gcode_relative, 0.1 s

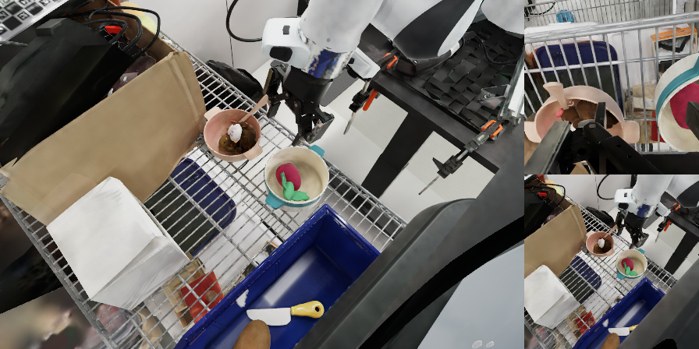R 622 -120 90, 22 -10 -97, 6 99 -9, 75. Camera 893 129 611, -30 -34 -89, -76 65 0

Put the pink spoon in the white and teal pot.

G91 G1 X-1.9 Y-9.8 Z4.5 A0.9 B1.2 C-1.2 S74.7
